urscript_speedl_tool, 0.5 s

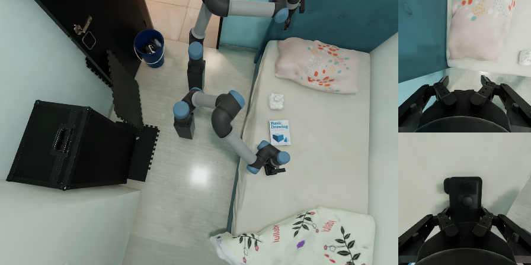R 523 1388 89, 5 100 -7, -99 4 -13, 73. L 624 1099 1078, 18 98 1, -12 3 -99, 85. Camera 1881, 0 97 23, 100 0 0

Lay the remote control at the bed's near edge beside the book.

speedl(in_tool([0.000, 0.000, 0.000, 0.00, -0.01, 0.00]), a=5) # right
rq_move(0) # right
speedl(in_tool([0.000, 0.000, 0.000, 0.00, 0.00, 0.00]), a=5) # left
rq_move(0) # left
